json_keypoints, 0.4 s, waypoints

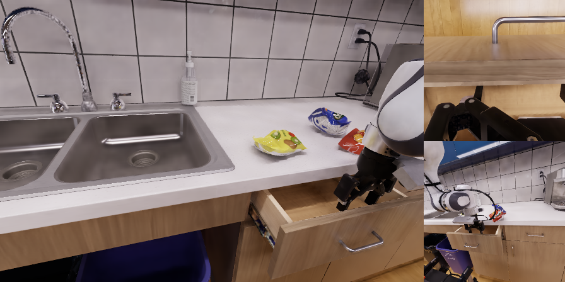R 435 -10 110, 2 1 -100, -5 100 1, 87. Camera 150 440 469, 86 -23 -45, -23 -97 5
{"arm": {"points": [432.7, -11.0, 230.1, 437.6, -63.3, 109.6, 432.2, 43.6, 110.6]}}

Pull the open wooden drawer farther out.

{"arm": {"points": [369.1, -13.6, 235.6, 371.2, -65.8, 115.0, 365.9, 41.1, 116.2]}}
